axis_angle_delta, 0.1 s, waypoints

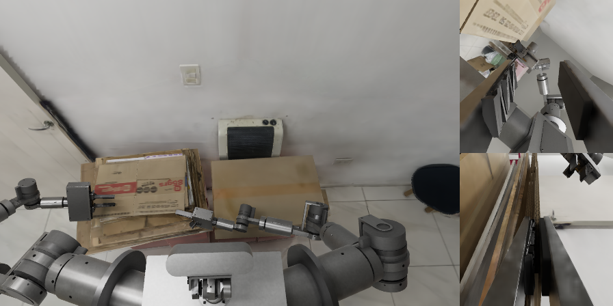R 311 188 160, 28 96 0, 0 0 100, 4. L 338 463 270, 9 -97 -24, 63 -13 76, 31. Camera -105 -32 1431, 50 -2 -87, -3 -100 0

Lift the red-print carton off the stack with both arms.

right position: -2.0 1.2 0.1; rotation: -0.73 -0.05 0.69 0.1; gripper: 0.0
left position: -0.8 0.3 -1.1; rotation: -0.83 -0.39 0.40 0.4; gripper: 3.0
